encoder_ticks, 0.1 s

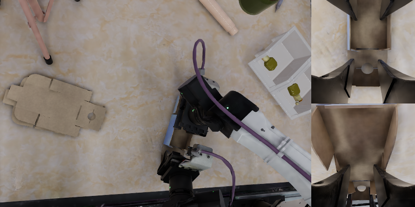R joints 39 120 87 -58 1 57, 271 -52 14, -2 0 -100, -32 -95 1, 41. L joints -74 99 51 -11 -38 -45, 188 -18 30, 71 -21 -68, -30 -95 -2, 42. Camera 302 199 703, 5 -24 -97, -1 -97 24
2490,3412,3042,1389,2056,2695,41,1210,3179,2630,1924,1611,1541,42

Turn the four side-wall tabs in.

2490,3412,3042,1389,2056,2695,40,1197,3176,2610,1958,1588,1541,59
